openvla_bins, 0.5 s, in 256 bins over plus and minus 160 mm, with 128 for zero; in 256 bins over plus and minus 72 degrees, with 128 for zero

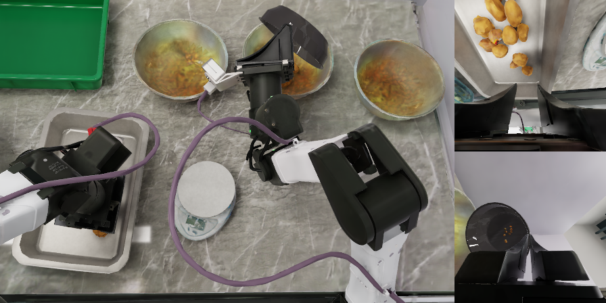R 97 -215 782, -4 -99 14, -18 -13 -97, 4. L -233 123 772, -6 22 97, 99 16 3, 46. Camera 848, 8 -37 -93

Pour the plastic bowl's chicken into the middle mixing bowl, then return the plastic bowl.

128 127 127 128 128 128 0 128 128 128 128 128 128 145
